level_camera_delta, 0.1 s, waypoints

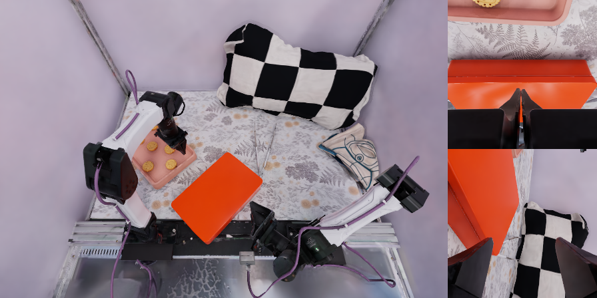R 79 697 169, -74 24 62, -11 -96 24, 73. L -176 700 406, 1 100 1, 68 -1 73, 0. Camera 857, -2 86 51, 100 2 0

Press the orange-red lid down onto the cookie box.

R517482506499499481516 L501500499501500499500
